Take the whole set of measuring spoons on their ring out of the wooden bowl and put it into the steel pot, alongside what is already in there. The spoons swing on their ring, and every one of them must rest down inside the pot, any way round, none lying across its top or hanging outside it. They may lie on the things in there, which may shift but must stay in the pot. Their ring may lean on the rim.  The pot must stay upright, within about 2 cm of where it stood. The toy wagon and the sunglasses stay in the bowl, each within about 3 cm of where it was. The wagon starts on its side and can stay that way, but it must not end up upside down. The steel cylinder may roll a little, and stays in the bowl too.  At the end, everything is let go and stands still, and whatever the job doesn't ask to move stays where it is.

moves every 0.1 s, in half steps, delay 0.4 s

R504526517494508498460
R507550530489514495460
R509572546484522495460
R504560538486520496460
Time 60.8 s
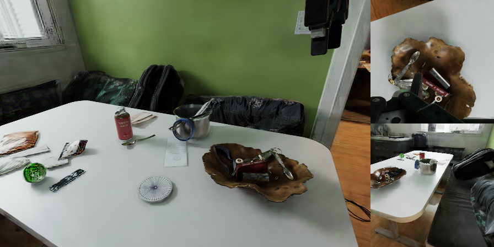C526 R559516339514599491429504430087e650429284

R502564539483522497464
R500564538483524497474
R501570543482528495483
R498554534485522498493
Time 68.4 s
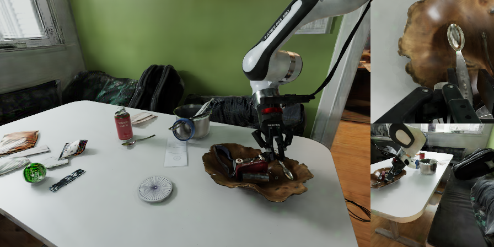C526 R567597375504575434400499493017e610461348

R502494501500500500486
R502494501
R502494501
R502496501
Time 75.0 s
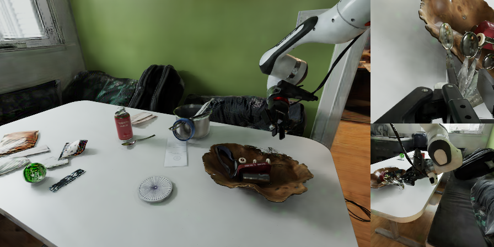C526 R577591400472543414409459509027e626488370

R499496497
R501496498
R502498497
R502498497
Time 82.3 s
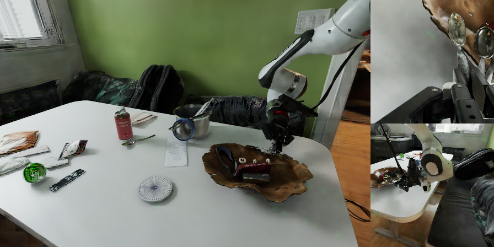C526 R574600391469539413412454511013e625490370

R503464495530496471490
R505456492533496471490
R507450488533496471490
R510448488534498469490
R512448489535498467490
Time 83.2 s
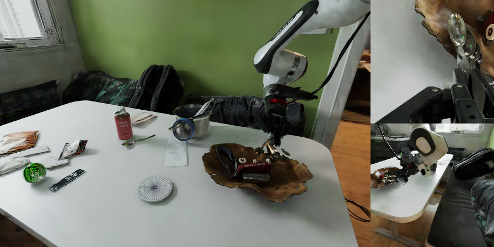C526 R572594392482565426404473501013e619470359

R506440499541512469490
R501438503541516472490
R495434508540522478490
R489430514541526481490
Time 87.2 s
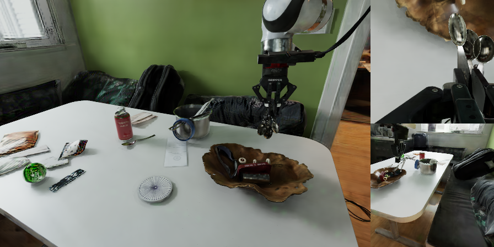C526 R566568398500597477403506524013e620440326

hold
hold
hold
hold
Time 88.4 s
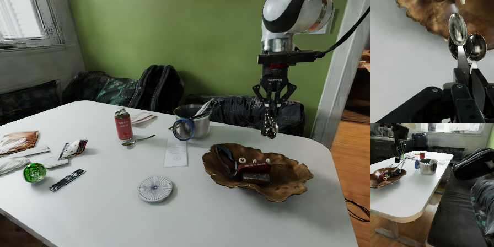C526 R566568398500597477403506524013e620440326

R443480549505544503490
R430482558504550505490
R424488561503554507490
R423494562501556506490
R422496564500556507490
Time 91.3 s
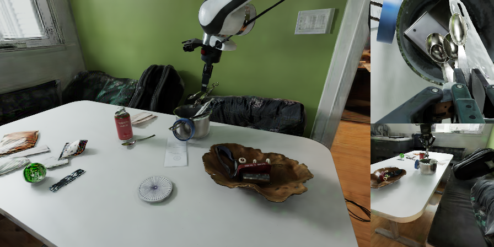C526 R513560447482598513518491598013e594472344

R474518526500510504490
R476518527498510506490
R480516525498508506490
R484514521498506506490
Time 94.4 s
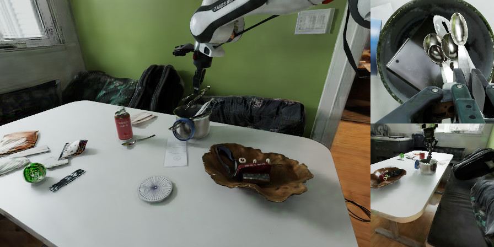C526 R506564454481597514529491595013e591487349

hold
hold
hold
hold
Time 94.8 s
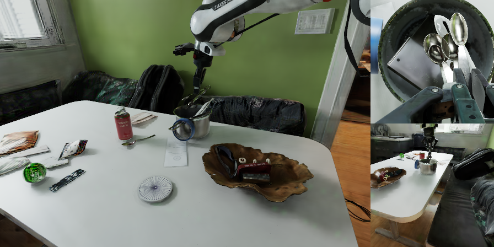C526 R506564453481597514529492595013e591486349

R498528503500504500490
R497554505500508500490
R497552505500508500490
R495562508502510501490
R491562511502512501490
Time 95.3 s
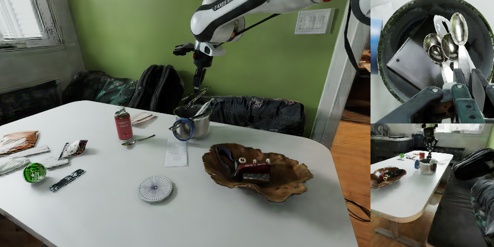C526 R506564454481597514529491595013e591487349

R489554510502512501490
R487548509502510501490
R486542510502510501490
R485536509502510501490
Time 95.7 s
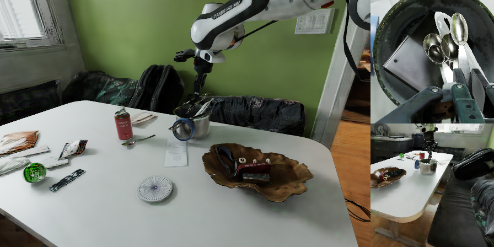C526 R507571454482597515530491595013e590488349

R484532511501508503490
R481528512501508503490
R481528512501506503490
R481528514501506503490
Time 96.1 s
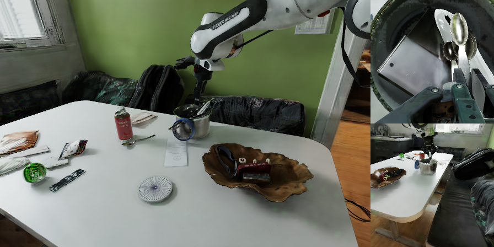C526 R507577454482597515532491594013e590491350

R481528514501506503490
R484524514501506503490
R487520513501506503490
R491516511501506503490
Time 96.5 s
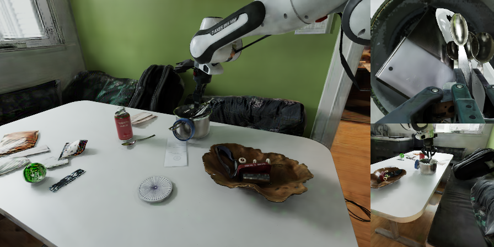C526 R506581453483597515533491594013e589494350

R492516509501506503490
R492516509499506502490
R492514509499506502490
R494514510
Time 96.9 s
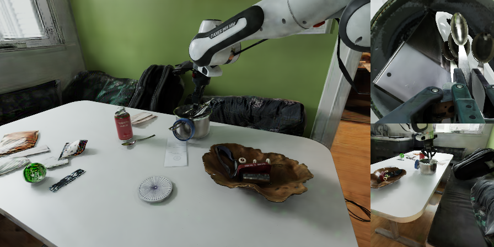C526 R505582454482597516533491594013e589496350

R496510507
R496506502
R497506501
R496506500
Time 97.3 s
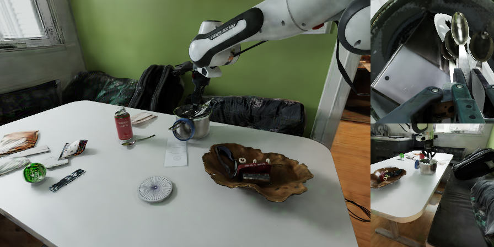C526 R505583455482597516535491593013e589498351

R497506498
R497506498
R498506499
R498506499
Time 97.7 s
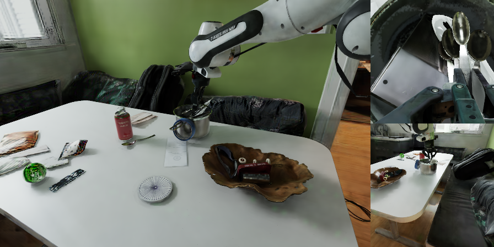C526 R505583455482597516535491593013e589499352

R498506499500500500515
R498504499500500500515
R498504499501500498515
R496498500502500501507
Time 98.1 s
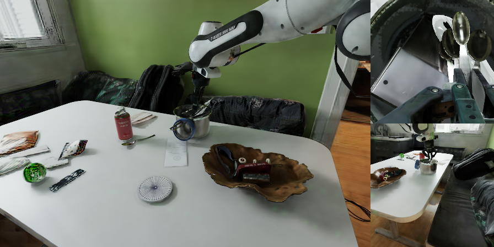C526 R505583455482597516535491593013e589500352

R492486502
R491480504
R492482502
R494488498
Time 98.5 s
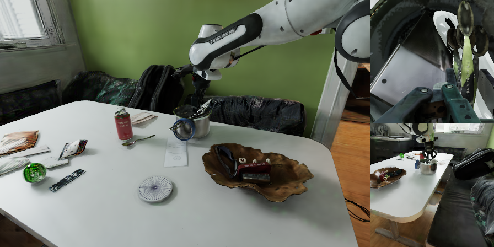C526 R506586455483597515536492593028e589500352

R498492496
R500496496
R502498497
R508480495
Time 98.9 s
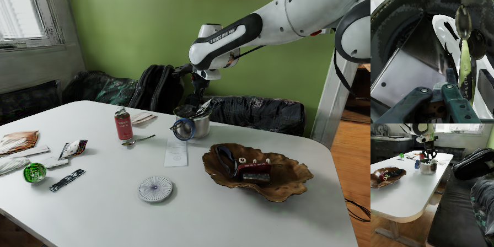C526 R505585456482597516535491593028e589501352

R511462493
R515440488
R520426484
R524414480
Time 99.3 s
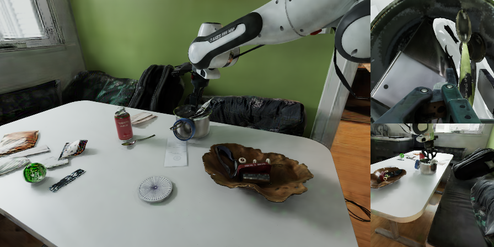C526 R504583456481597517535491593028e589499351

R529408476
R535398470497498493500
R540392466495498492500
R536424469495496492500
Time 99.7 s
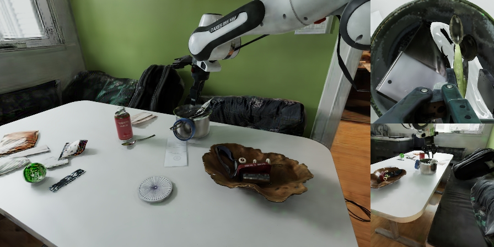C526 R504575456480596518536491593028e589494350

R533458474495496492500
R529492480496496491500
R525510487498496492500
R520514491499494490500
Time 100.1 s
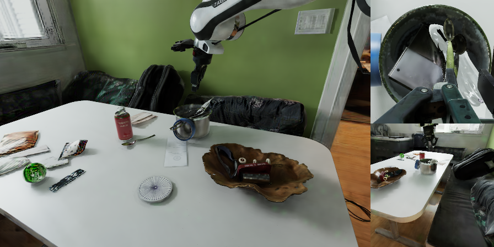C526 R505559454479596518537491592028e591483347

R518510495501494491500
R514502497502494494500
R509498496
R507496497
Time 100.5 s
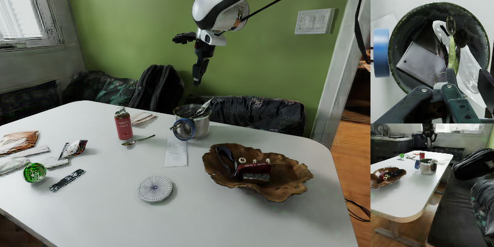C526 R507555452479596516538493592028e592478345

R503496499
hold
hold
hold
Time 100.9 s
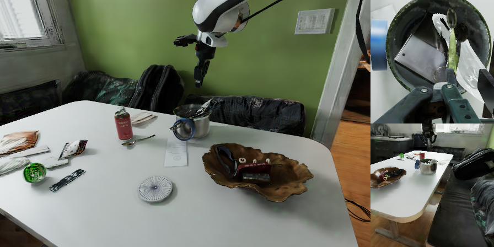C526 R509556451482597516536491593028e592477345

hold
hold
hold
hold
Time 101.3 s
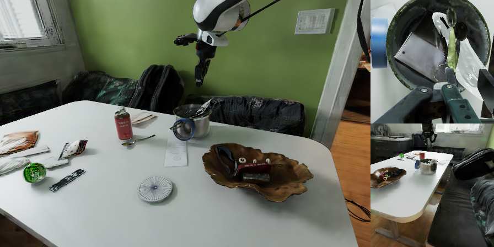C526 R509556451482597516535491593028e592476345

hold
hold
hold
hold
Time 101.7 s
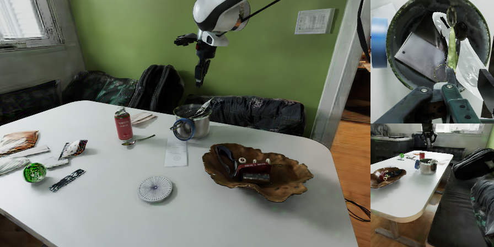C526 R509556451482597516535491593028e592476345

hold
hold
hold
hold
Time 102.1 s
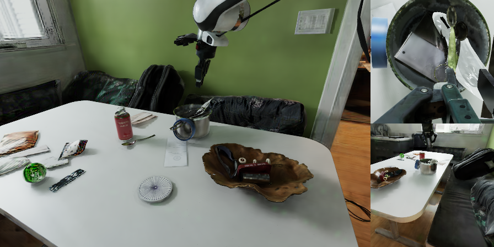C526 R509556451482597516535491593028e592476345

hold
hold
hold
hold
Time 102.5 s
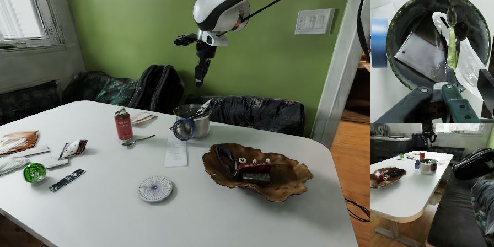C526 R509556451482597516535491593028e592476345

done
